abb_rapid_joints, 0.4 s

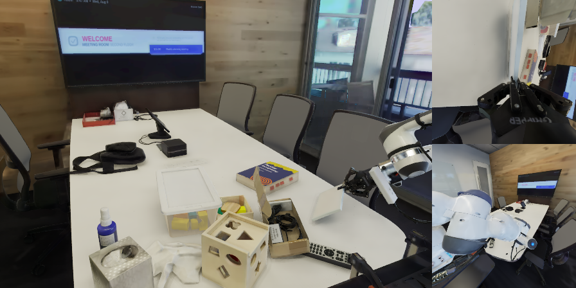R joints -76 79 42 -91 23 154 -32, 611 -306 72, 63 48 -61, 49 36 79, 8. Camera -124 575 623, 86 -38 -33, -40 -92 1
MoveAbsJ [-75.9,78.8,42.5,-91.0,23.4,153.9,-32.0], vmax, fine, tool0;
g_MoveTo 7.6;

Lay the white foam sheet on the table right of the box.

MoveAbsJ [-75.7,78.9,42.1,-90.6,22.5,153.4,-32.0], vmax, fine, tool0;
g_MoveTo 0.0;
